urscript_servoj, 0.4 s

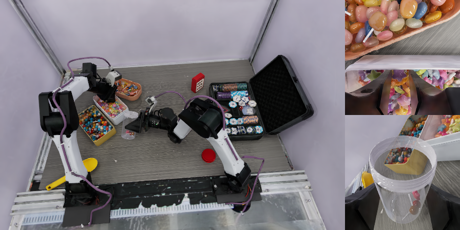R joints 45 130 54 77 -27 44, 294 134 80, 30 95 2, 69 -20 -70, 64. L joints -1 124 93 -34 26 42, 482 244 43, 37 -44 -82, -76 -65 1, 27. Camera -194 -40 894, 54 -2 -84, -7 -100 -2
servoj([0.7843, 2.2655, 0.9366, 1.3444, -0.4799, 0.7728]) # right
rq_move(76) # right
servoj([-0.0258, 2.1567, 1.6210, -0.5946, 0.4473, 0.7356]) # left
rq_move(179) # left

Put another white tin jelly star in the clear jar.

rq_move(192) # right
servoj([-0.0250, 2.1574, 1.6231, -0.5957, 0.4422, 0.7374]) # left
rq_move(255) # left
